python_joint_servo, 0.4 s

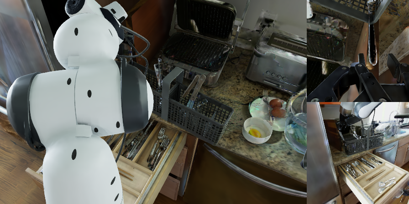R joints 22 20 -2 -100 -39 148 47, 739 222 243, 60 -14 -79, 2 99 -16, 41. Camera -51 -112 866, 63 17 -75, 27 -96 0
arm.servo_j([0.380, 0.352, -0.036, -1.744, -0.689, 2.588, 0.814])
arm.gripper.move(0.041)

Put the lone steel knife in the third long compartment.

arm.servo_j([0.379, 0.391, -0.048, -1.726, -0.715, 2.617, 0.828])
arm.gripper.move(0.040)
